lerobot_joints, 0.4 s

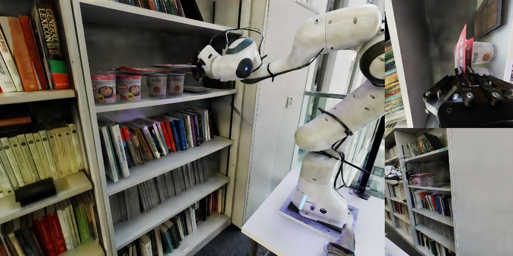R joints -24 -36 38 -131 -103 161 38, 562 178 596, 98 -22 1, 1 0 -100, 16. Camera -110 861 601, 66 -69 -31, -72 -69 1
{"j1.pos": -23.5, "j2.pos": -36.4, "j3.pos": 37.6, "j4.pos": -131.3, "j5.pos": -102.7, "j6.pos": 160.6, "j7.pos": 37.7, "grip.pos": 18}

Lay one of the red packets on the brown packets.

{"j1.pos": -22.8, "j2.pos": -36.9, "j3.pos": 34.6, "j4.pos": -129.2, "j5.pos": -95.1, "j6.pos": 163.6, "j7.pos": 27.8, "grip.pos": 17}
